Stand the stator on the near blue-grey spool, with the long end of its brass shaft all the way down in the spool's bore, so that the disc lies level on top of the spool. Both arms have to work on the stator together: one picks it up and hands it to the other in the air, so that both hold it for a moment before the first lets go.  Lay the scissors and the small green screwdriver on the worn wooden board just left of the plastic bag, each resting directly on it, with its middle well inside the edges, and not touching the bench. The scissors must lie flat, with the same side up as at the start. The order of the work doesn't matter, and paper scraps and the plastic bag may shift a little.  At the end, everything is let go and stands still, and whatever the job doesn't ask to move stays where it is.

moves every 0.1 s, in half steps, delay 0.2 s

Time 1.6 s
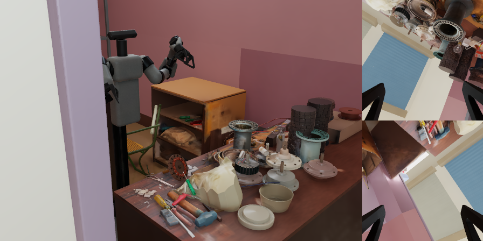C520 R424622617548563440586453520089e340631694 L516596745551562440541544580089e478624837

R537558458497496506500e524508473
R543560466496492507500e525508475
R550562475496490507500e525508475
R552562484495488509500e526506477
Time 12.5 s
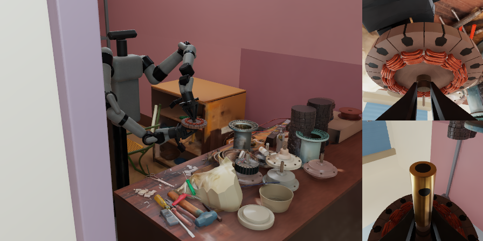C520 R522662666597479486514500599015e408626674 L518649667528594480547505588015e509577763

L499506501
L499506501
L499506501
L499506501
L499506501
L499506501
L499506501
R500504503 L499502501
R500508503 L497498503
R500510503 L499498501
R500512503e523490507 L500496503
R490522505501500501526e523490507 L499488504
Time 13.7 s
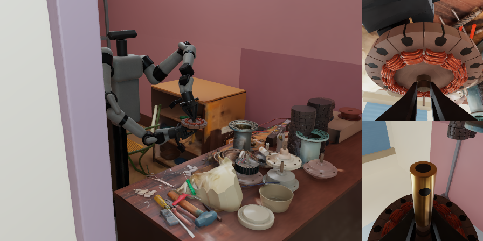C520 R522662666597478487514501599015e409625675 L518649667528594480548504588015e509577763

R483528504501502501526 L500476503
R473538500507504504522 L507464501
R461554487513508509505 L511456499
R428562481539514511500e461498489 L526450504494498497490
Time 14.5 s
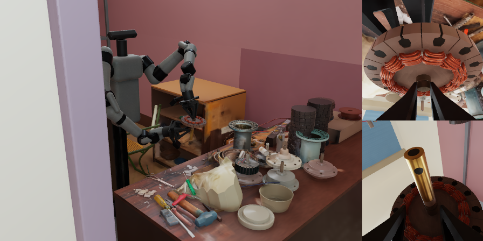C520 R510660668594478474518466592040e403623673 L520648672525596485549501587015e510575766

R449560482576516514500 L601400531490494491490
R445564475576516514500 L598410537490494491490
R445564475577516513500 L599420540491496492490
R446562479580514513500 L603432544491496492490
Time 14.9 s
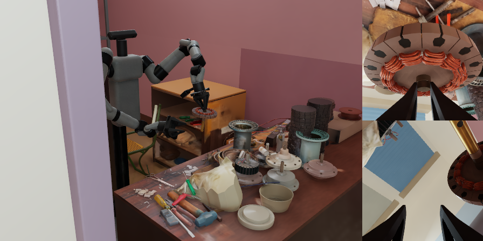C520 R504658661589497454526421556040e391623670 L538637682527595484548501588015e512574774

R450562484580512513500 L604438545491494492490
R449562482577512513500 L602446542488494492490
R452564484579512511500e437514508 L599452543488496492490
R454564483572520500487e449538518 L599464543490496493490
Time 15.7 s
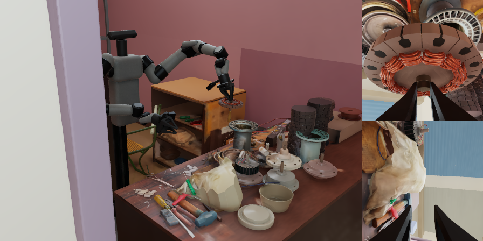C520 R493659646575529441508407465026e377634675 L574635703532593483545500589015e514579779

R475560491555542474500 L567470525494496492490e499490477
R480560490555542474500e531610595 L533466500493500493490e495480485
R485558489555542471500e550606609 L511458485493502493490
R491560495556542470500 L507446480491502492490
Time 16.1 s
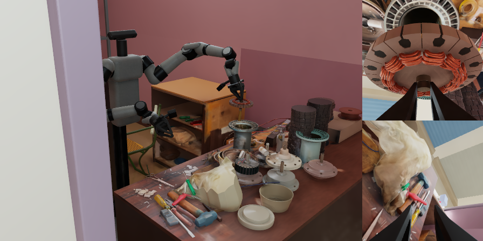C520 R489659638561532428475421444026e382649686 L584638710533593485543500590015e515581778

R496558496556542470500 L509446481491500492490
R500548497545534473500 L509450484493500493490
R504546504537526480500e574528582 L509452484493500493490
R508548515525510490500e542518559 L509458487494500495490
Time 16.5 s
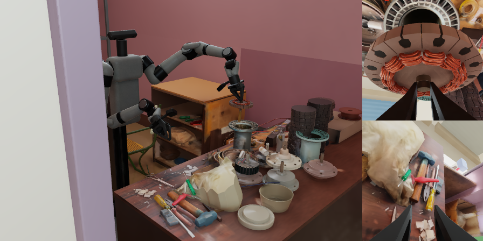C520 R486661630543544421437453439026e397662703 L584635709534592483544500590015e514580777

R513546525515496498500 L505476491e497484497
R511544523507492504500 L500494497
R511542523506492503500
R511542523506492503500 L503504503
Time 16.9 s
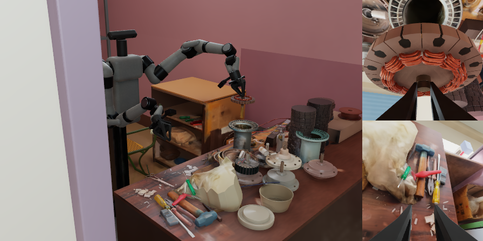C520 R486661629541547422432459440026e404664709 L585631707536591481544502590015e514578776

R511542523506492503500 L503502503
R508530518504494501500 L503502503
R508514512
R506506508
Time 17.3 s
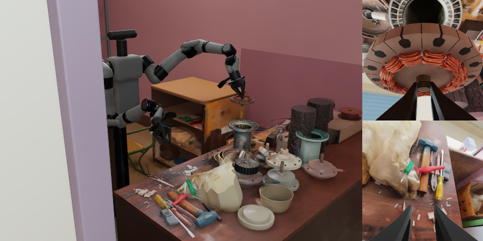C520 R485666631541550424433459438026e403664710 L585631707536591481544502590015e514578776

R503504505
R503504503
R501504501
hold
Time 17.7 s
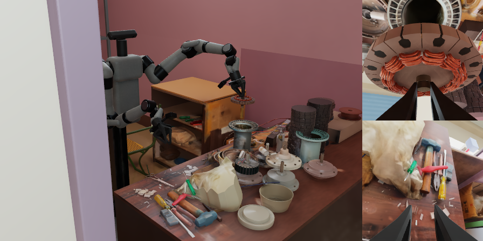C520 R486667632542550424434460437026e402664710 L585631707536592481543501590015e514578776

hold
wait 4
R519522485512512492500 L504526498
R536546468524526482500 L511550497501500499490
R551560452534540471500 L514582499506500500490
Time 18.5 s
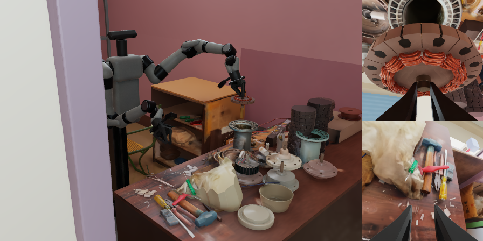C520 R488669632542552425433462436026e408663712 L585631707536591480544503590015e514579776

R561564447536544465500e656438551 L514598499507500501490
R559554458532538470500e639426530 L513596501506500500490
R555538469528530474500 L512592505
R531514480515516486500 L507578507e500522482
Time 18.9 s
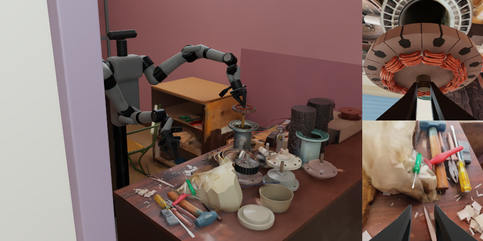C520 R498685622533562429413491452026e428657718 L588648705536591482544500590015e515585772

R515486489503506494500 L505568507e499512483
R507482495 L502542504
R503488497 L500522494
R503490497 L501518499
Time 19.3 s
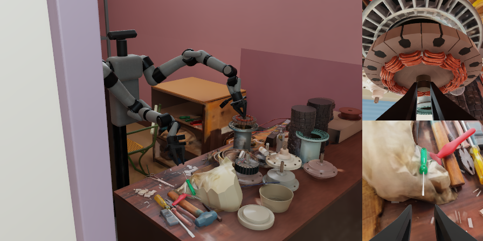C520 R501688619531565431409499458026e437650718 L588661706536592483544499590015e515589770

R503490497 L504522504
R503490497 L503524505
R501496499 L503524505e498502487
L504514504e498498487
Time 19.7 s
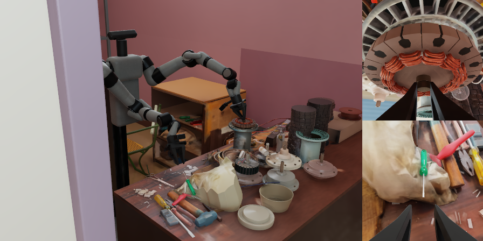C520 R501687619531565430409499459026e438649718 L588665706536592483544500590015e515590769

L503504503
L499504504
L499506504
L499506504
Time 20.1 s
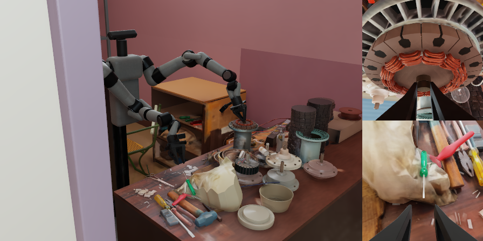C520 R501687619531565430409499459026e438648717 L589666706537591483544499590015e515590768

L499506504
L499504504
L499504504
R505514483 L500506506
R512530465 L499510507
R512536460500502500500 L499512507
R518528462 L497514506
R515518468 L497514506
R507514468 L497514506
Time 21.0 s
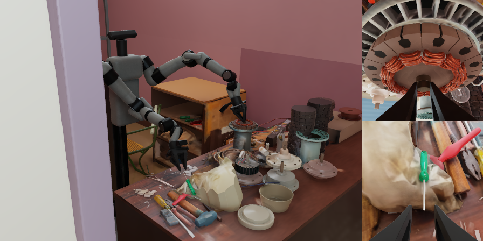C520 R505695613531565431409500459026e440644711 L589666705537591483544499590015e515590768

R503514473 L496514507
R500512476 L496514507
R498502482 L497512506
R495496488 L497512506e498498493
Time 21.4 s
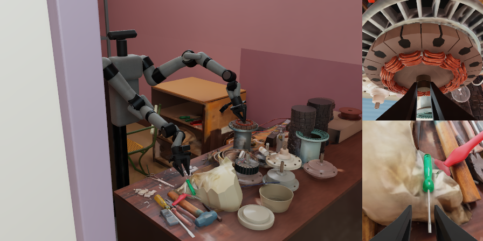C520 R507698609531565431409500459026e441638703 L589666705537591482544499590015e515590768

R494498492 L497512506
R490506496 L497510506
R490508496 L497508506
R490506496 L500506506
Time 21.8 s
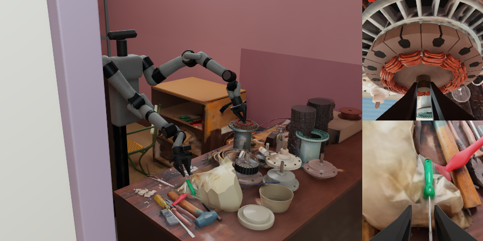C520 R508697608532564430409500458026e441636701 L589666705537591482544500590015e515590767

R491506498 L500506506
R496504499 L499506504
L499506504
L500504506
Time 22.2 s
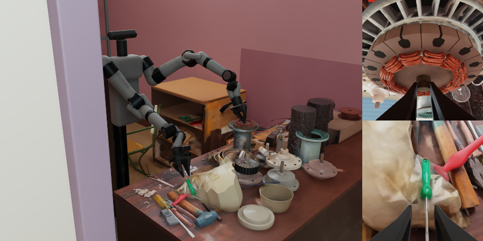C520 R507697608531564430409499459026e441636700 L589666705537591482544500590015e515589767

L500502503
hold
hold
L499504504
L500502503
hold
hold
L499504501
L499504501
L499504501
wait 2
R500500500500500500474 L499502501501500501520
R500500500500500500474 L499502501501500501520
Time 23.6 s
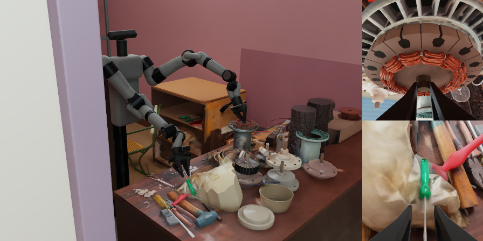C520 R507697607531564430409499459026e441636700 L589666705537591482544500590015e515589767

R500500500500500500489 L499504501501500501517
L495498493
L494498492
L494498492
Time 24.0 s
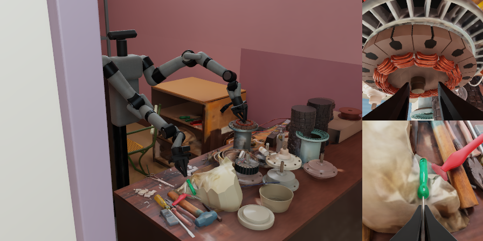C520 R507697607531564430409499459003e441638703 L590666707537591483543499590032e515589768

L497498495
R496472513494500497498 L489478498
R490444523488500495498 L480456501
R493436547485500492498 L471444506
R492440560484500491498 L477434511496498496500
R492458560490486493498 L455434514494498495500
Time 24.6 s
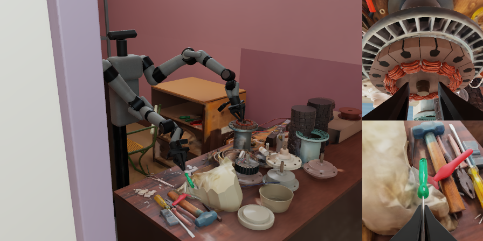C520 R505685610533556423408498460003e439645711 L584663708535593486544497590033e515584772

R498476560496474496498 L435438519496498496500
R505492558496464499498 L437444516494498497500
R510504560499458501498 L451446513493498496500
R517516559499454501498 L478464507496498496500e496498547
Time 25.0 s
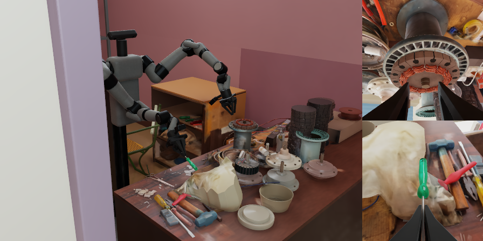C520 R507677623551548429418501442003e430656721 L569654712536592485545497589033e514575787

R521518554497454500498e434534484 L499482501e500506521
R534544558497456500498e444526482 L508492500
R542564559496458502498 L506494500
R550576552497460500498 L507490498
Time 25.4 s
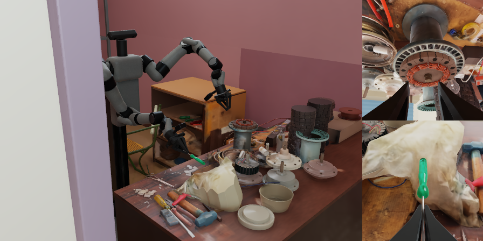C520 R510682632568548445437500422003e421662720 L567651713536592485544498590033e513574792

R549578544500462500498 L507490498
R541566523500476500498 L507490498
R530556503497492500498 L504494498
R527542497 L503496500
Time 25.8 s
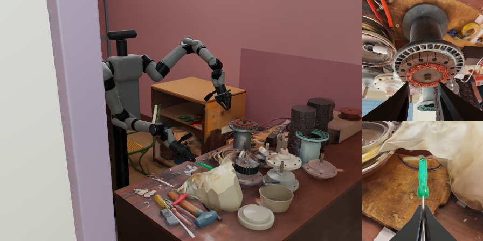C520 R519699642579548463458500409003e417663717 L567651713536592484544498590033e513574792

R524532494
R516514491
R510510495
R506514500
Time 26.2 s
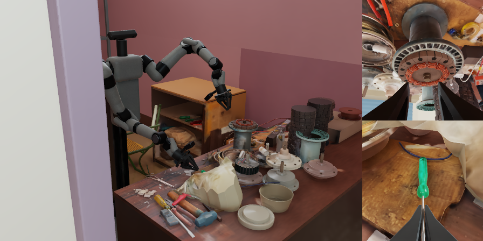C520 R523707641580548464459500409003e419661714 L568651713537592484543498590033e513574793

R503520500
R501514501
R500506500
hold
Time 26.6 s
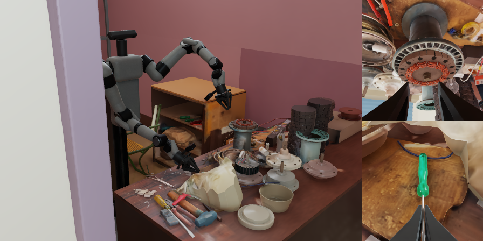C520 R524710641580547464459500409004e421659713 L568651713537592484544498590033e513574793

hold
R500502500500500500518
R500502500500500500518
R501502501500500500513
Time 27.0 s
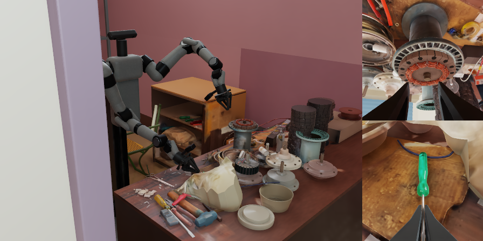C520 R523710641580547464459500409007e421659713 L568651713537592484544498590033e513574793

R504498501
R503496500
R501494499
R490474502
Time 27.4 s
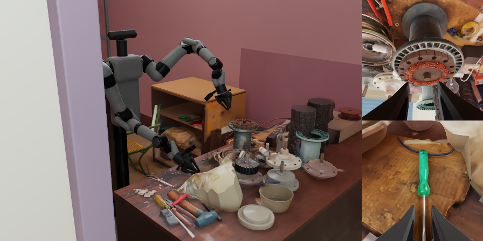C520 R523711641580548464459500409019e421660713 L568651713537592484544498590033e513574793

R478452504
R463458505503504505513
R447486506508508509513
R419498497512514513507
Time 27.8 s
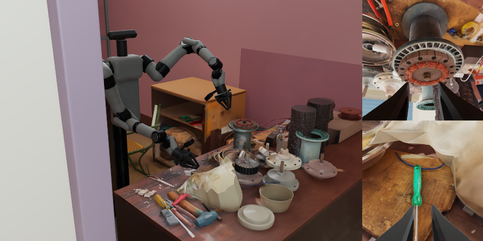C520 R520700639580546461456498410025e417662715 L568651713537592484544498590033e513574793

R402496490514518518500
R398494492514518518500
R396498496514516518500
R392508500512514516500
